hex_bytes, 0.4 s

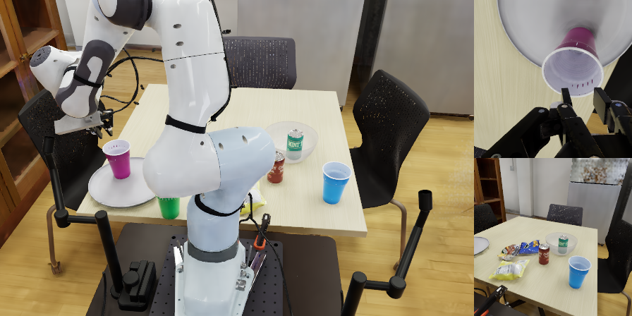R -421 722 1102, 22 91 36, -96 26 -6, 30. Camera 919, 0 60 80, 100 0 0

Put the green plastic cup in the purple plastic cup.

C0B3DD78E95B90BBACA8A
